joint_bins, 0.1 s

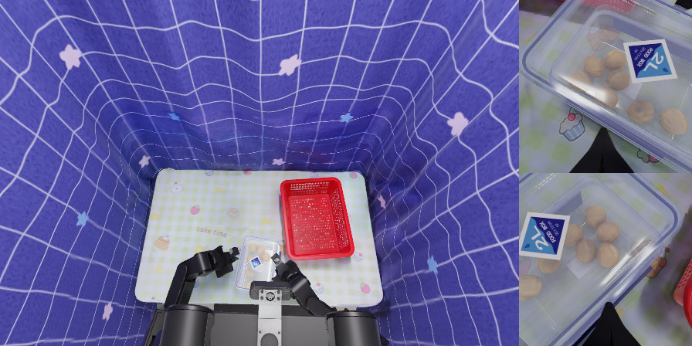R joints 6 21 50 -130 -4 -16 72, 227 -31 109, 48 38 -79, 63 -78 0, 0. L joints -9 -26 -5 116 40 -51 -67, 257 132 105, 26 -63 -73, -93 -37 -1, 0. Camera 21 8 1299, 46 3 -89, 3 -100 -2

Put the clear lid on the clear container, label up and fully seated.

128 130 127 128 121 128 127 0 127 129 126 129 129 132 124 0
